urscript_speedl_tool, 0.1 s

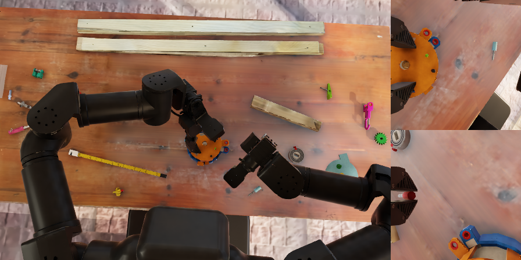R 213 1063 203, 23 93 29, -72 -4 70, 14. L 33 1046 194, 24 92 -30, -79 0 -61, 56. Camera 1122, 0 97 23, 100 0 0

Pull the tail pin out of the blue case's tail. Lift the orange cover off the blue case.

speedl(in_tool([-0.012, -0.011, 0.041, -0.49, -0.48, -1.02]), a=5) # right
rq_move(255) # right
speedl(in_tool([0.000, 0.000, 0.000, 0.00, 0.00, 0.00]), a=5) # left
rq_move(218) # left
